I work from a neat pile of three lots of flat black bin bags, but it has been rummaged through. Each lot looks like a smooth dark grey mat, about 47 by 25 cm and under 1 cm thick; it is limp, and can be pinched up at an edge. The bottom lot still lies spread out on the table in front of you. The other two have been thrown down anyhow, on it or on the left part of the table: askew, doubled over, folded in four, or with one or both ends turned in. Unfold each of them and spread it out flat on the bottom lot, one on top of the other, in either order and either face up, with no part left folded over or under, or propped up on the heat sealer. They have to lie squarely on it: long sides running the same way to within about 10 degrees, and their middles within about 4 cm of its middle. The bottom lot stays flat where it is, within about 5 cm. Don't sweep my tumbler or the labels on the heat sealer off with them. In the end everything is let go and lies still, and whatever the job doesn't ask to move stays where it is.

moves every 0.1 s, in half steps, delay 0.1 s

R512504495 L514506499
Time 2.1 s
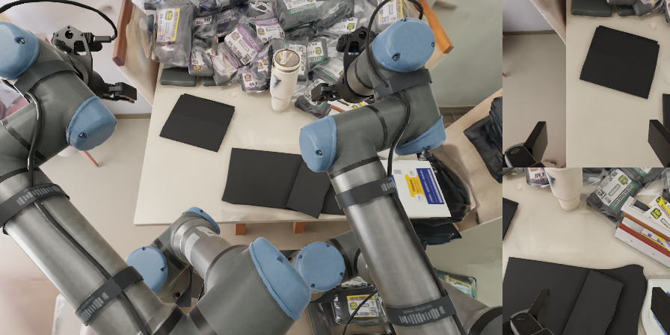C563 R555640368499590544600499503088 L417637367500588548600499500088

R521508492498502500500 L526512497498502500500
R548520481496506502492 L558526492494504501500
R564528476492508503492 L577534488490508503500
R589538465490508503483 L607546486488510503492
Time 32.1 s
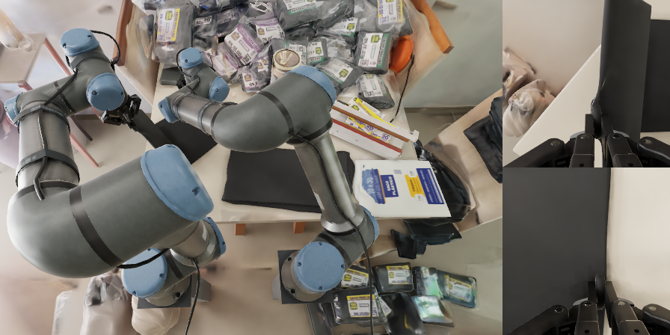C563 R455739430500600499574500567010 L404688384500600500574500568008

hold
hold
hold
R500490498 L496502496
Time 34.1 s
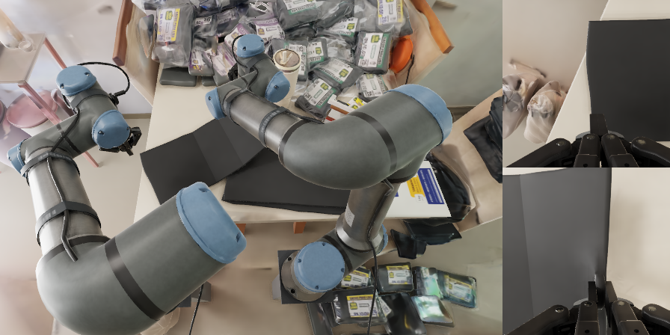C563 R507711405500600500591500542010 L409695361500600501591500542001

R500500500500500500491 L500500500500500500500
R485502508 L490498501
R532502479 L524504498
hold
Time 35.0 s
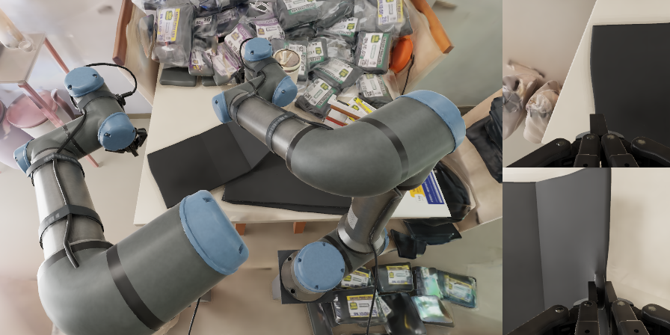C563 R507711405500600499591500542009 L409695362500600501591500542002

L506552495500500500533
L508566495500500500520
L510576497500500500507
L510576497
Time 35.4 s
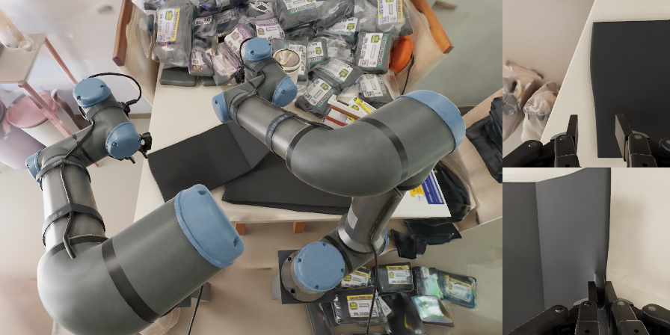C563 R507711405500600500591500542009 L410706361500600501591500542036

L512576495
L512576495
L512576495
L510576495
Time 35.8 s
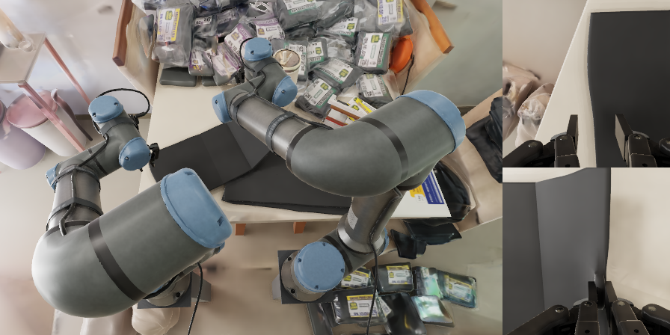C563 R507711405500600500591500542009 L412720360500600501591500542036

L510574495
L510572495
L508562497
L504552498
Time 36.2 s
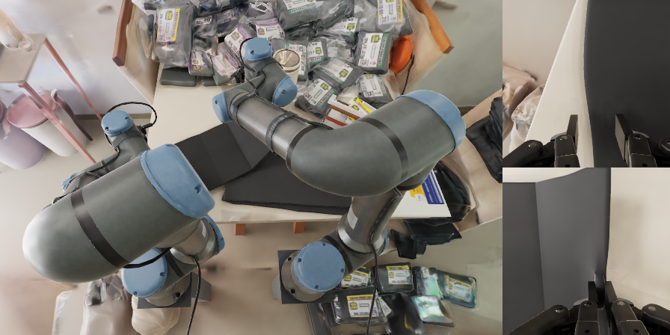C563 R507711405500600500591500542009 L413734360500600501591500542036

L502536500
L502526498
L502512498
L502506498
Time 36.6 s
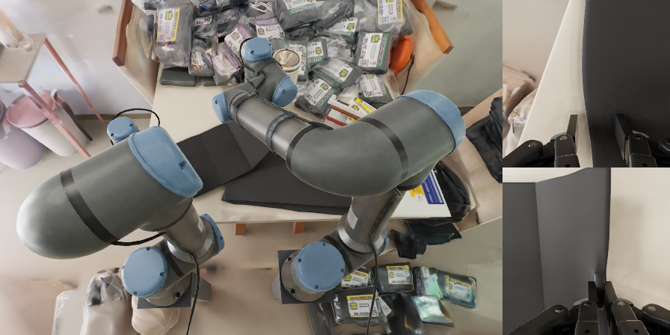C563 R507711405500600500591500542009 L413738360500600501591500542036

hold
hold
L502504500
L502506500
L502506500
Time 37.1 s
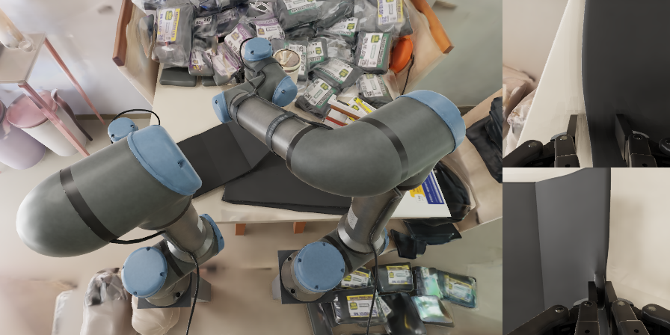C563 R507711405500600500591500542009 L413739360500600501591500542036

L500500500
L500500500
hold
hold
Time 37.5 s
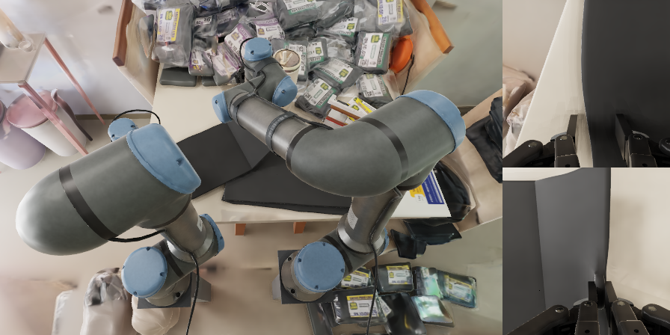C563 R507711405500600500591500542009 L413739360500600501591500542036

hold
L500498500500500500465
L500496500498500500465
L500494500498500500467
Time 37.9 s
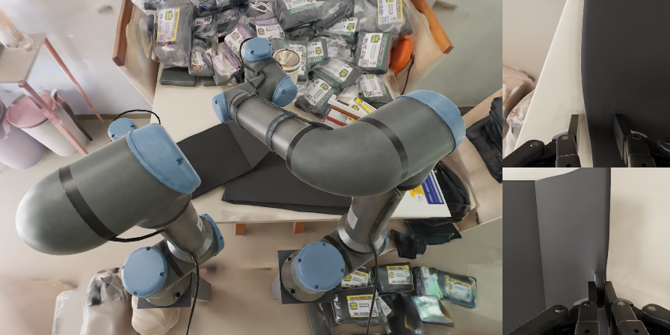C563 R507711405500600500591500542009 L413739360500600500591500542014

L500496502500500500484
L500498500502500500489
L500498500500500500489
L500498500500500500489
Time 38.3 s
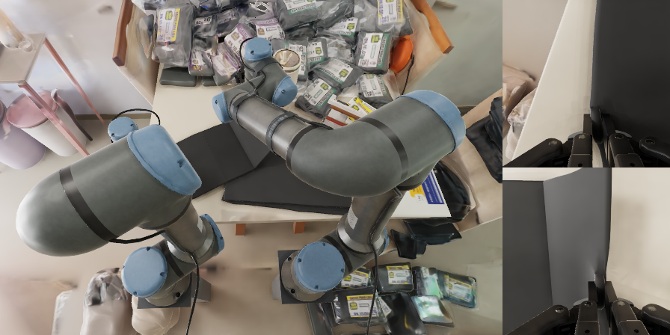C563 R507711405500600500591500542009 L413738360500600500591500542011

hold
hold
L502492500
L502484500
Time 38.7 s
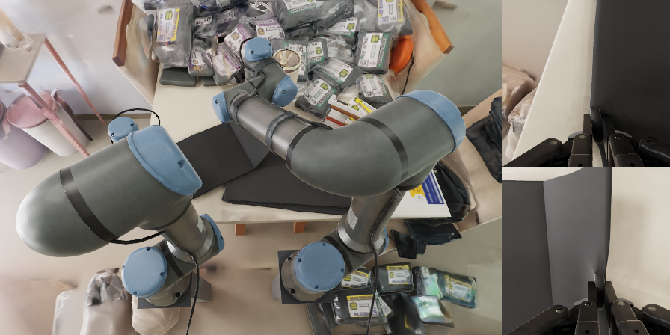C563 R507711405500600500591500542009 L413738360500600500591500542011

R500496500 L502466500
R500494500 L502452502
R506490497 L506432501
R510488497 L508422501500502500490
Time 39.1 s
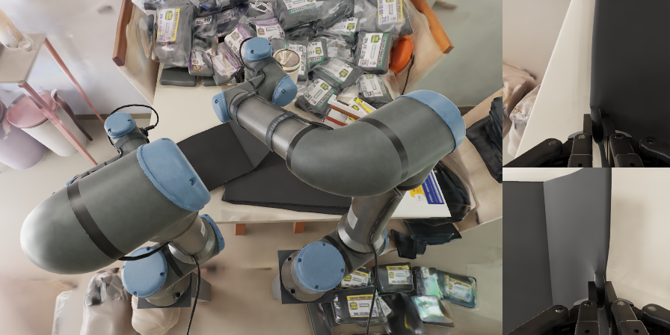C563 R507710405501600499591500541009 L414730360500600500591500542011

R519486492500502500492 L512410501
R525486488500504500492 L514408501500504500490
R536486480500506500492 L522412500502506500490
R542488476502508500492 L526420499502508500490
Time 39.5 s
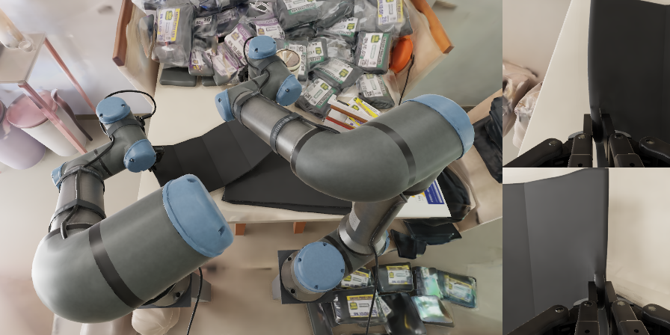C563 R511708403500600499592500540009 L417714359500600500592500540011

R555492467500510500492 L536440498500510500490
R564496460502512500492 L542456498500512500490
R578500450500514500492 L552480499500514502490
R583502444502516500492 L558490500500516502490
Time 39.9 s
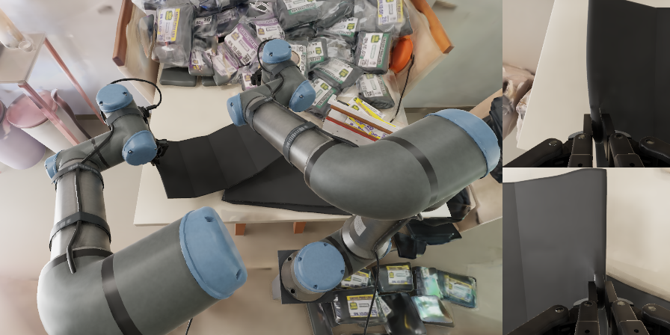C563 R522707396500600500594500533009 L424705359500600501594499533011

R587504441500518500492 L562496500500518502490
R585504440500518500492 L562498498500518500490
R583504442500518500492 L562498500500518500490
R583504442502518500492 L566500500500516500490
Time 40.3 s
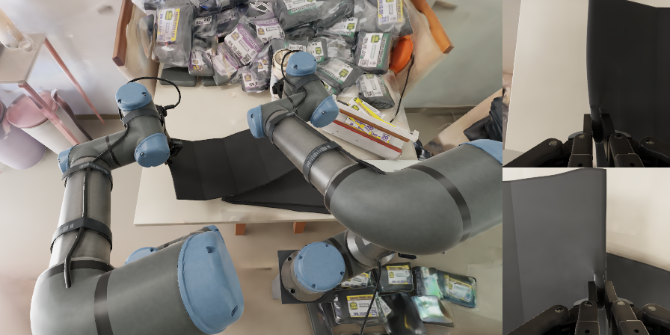C563 R540708383500600499598500521009 L437705359500600501598500521011

R585506443502516500492 L570498501500516500490
R589506447500516500492 L573498505500516500490
R592508451500516500492 L579500508500516500490
R594510455500516500492 L583500510500516500490
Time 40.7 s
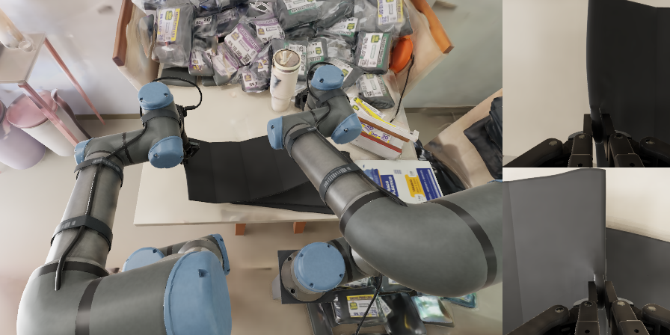C563 R556709374500600499599500510009 L451705360500600501599500511011

R594510459502514500492 L588500512500514500490
R597510460500514500492 L588500514500514500490
R596510458500514500492 L590502513500514500490
R596512458500514500492 L592502513500514502490
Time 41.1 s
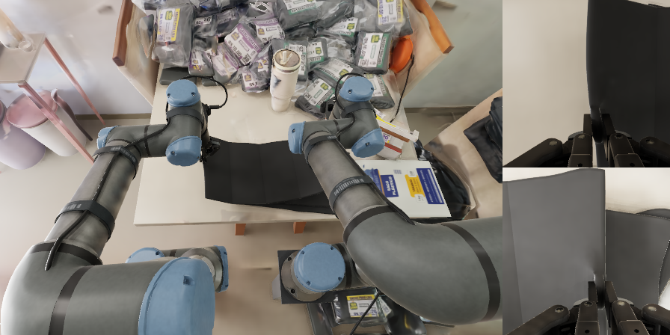C563 R572711367500600499600500502009 L466705362501600501600499503011

R592512459502514500492 L592502511500514502490
R591512461500514500492 L590502511500514502490
R581520464500512500492 L579504510500512500490
R573526469500510500492 L571506507500510500490
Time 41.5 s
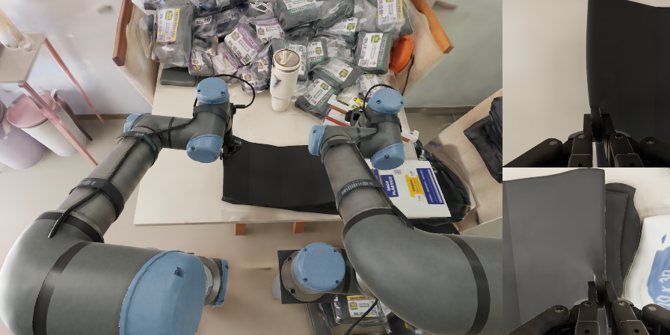C563 R588714360500600499600500493010 L482705364500600501600500494011

R554540479502506500492 L553510503500506500490
R541548484 L540514500
R525556490 L526516497
R521554492 L520516496
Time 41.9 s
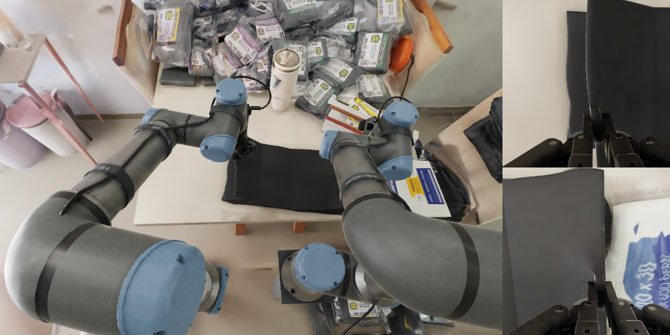C563 R597722357500600500600500491010 L490708364500600501600500491011

R514544495498500500514 L512512497
R512534495498500500506 L508512497
R506516497500500500520 L496510498
R504506496500500500511 L488510499
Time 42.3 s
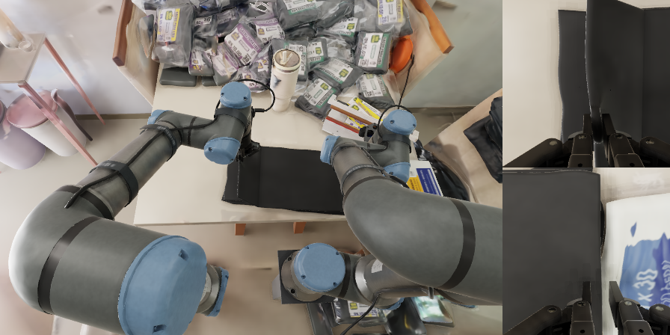C563 R599728356500600500600500491016 L492710364500600501600500491010

R500494498500500500520 L470518501500502500491
R500488498500500500507 L460524504500502500491
R500480500500500500506 L450542505500500500491
R500476500 L448552507
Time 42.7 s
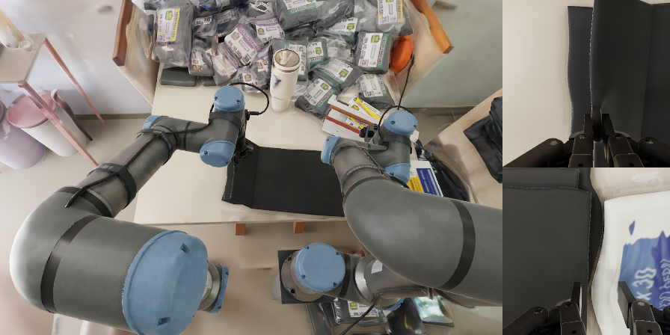C563 R599726356500600500600500491035 L484715364500600501600500491010

R500474500 L454562506
R500474500 L462564504
R500478500 L474558503500500500514
R500480500 L480552500
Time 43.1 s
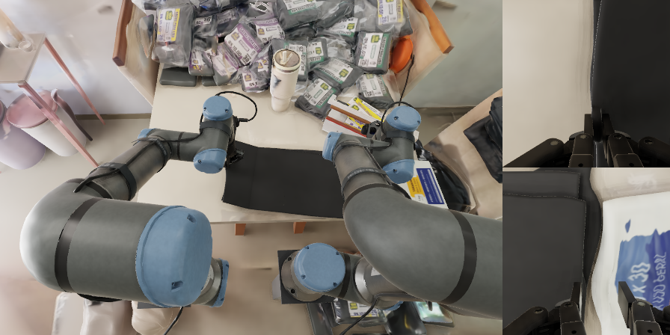C563 R599722356500600499600500491036 L478725365500600501600500491010

R500486500 L488534501500500500517
R500488500 L492524501500500500506
R500494500 L496510500500500500512
R500494502 L498506500500500500509
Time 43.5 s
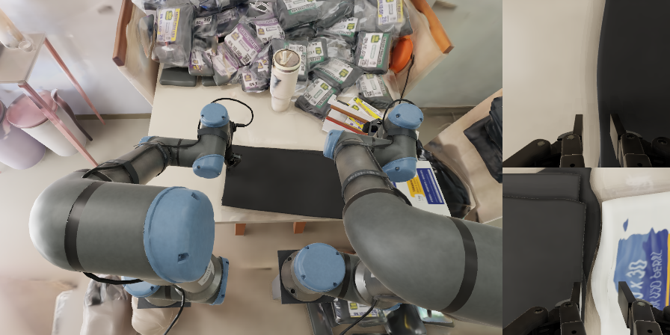C563 R599720356500600499600500491036 L477730365500600501600500491026

L500500500498500500510
hold
hold
hold
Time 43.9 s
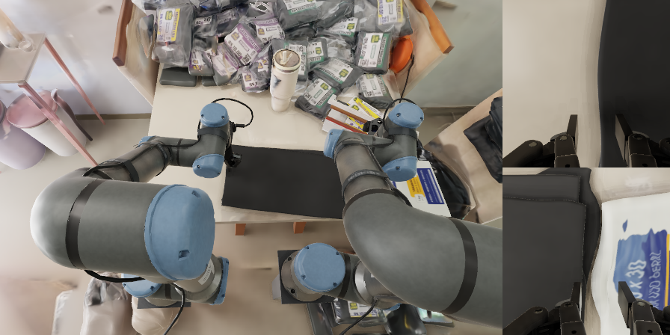C563 R599720356500600499600500491036 L477730365500600500600500491036

hold
R500490500 L500492500
R500482500 L500482500
R502458498 L492458499
R506440495 L486442499
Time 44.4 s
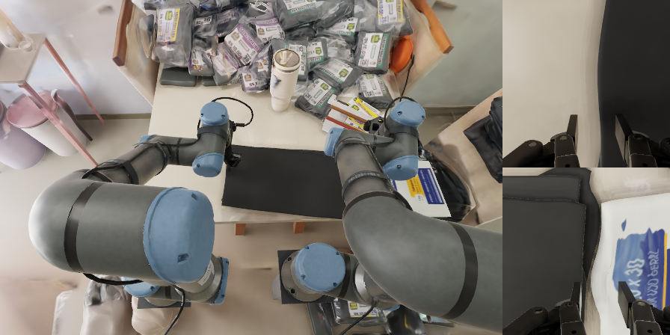C563 R599715356500600499600500491036 L476726365500600500600500491036

R511414493 L470422497
R517404490 L457414494
R523396486 L441408492
R527394483 L435410490
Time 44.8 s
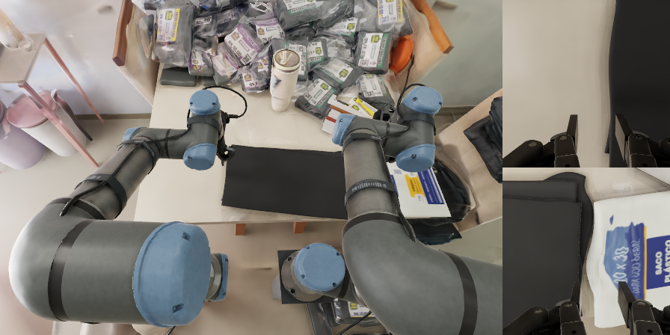C563 R602700354500600499600500491036 L469713364500600500600500491036

R525404484 L431410489
R521414486 L428410487
R515442490 L429410489
R511458493 L429412489
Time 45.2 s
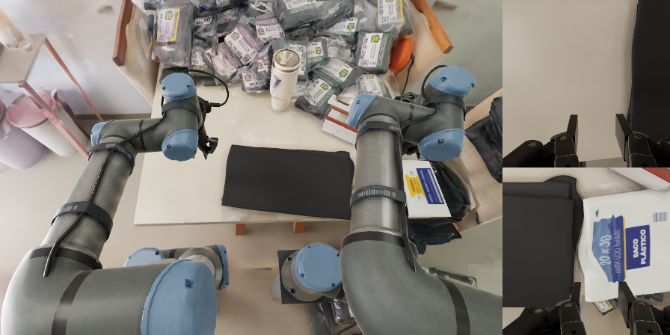C563 R606683351500600500600500491036 L455694361500600500600500491036

R506482495 L437420490
R502492498 L445430489
L461450494
L471464495
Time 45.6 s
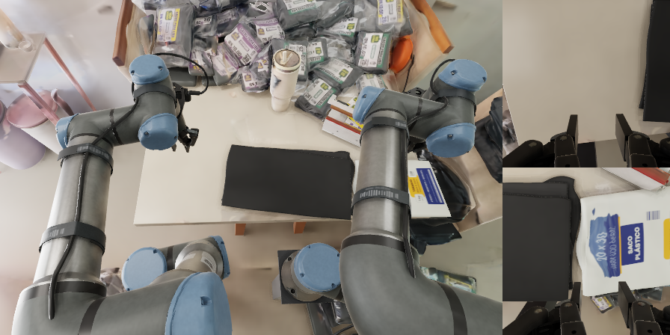C563 R607681351500600500600500491036 L446684360500600500600500491036

L488482497
L494490499
hold
hold
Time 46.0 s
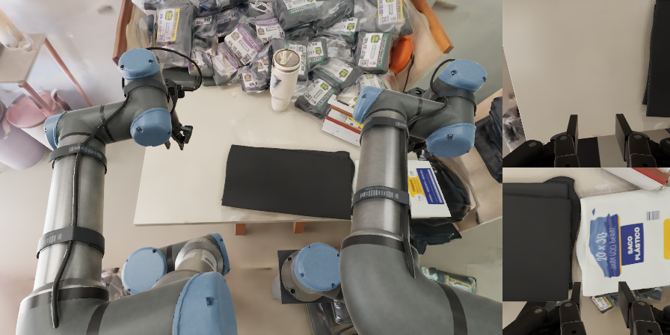C563 R607681351500600500600500491036 L444681359500600500600500491036

hold
hold
hold
hold
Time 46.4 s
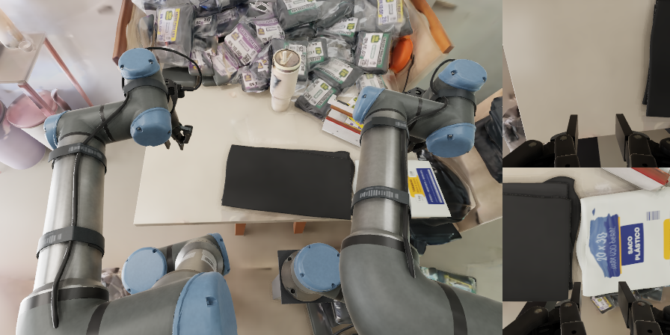C563 R607681351500600500600500491036 L444681359500600500600500491036

hold
hold
hold
hold
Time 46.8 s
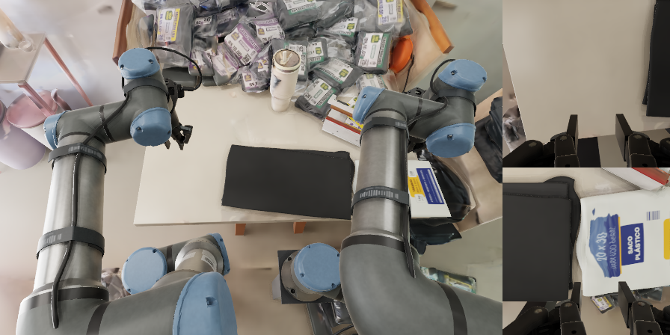C563 R607681351500600500600500491036 L444681359500600500600500491036

hold
hold
hold
hold
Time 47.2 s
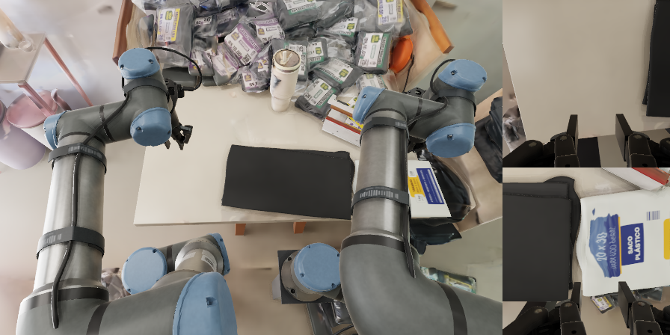C563 R607681351500600500600500491036 L444681359500600500600500491036

done
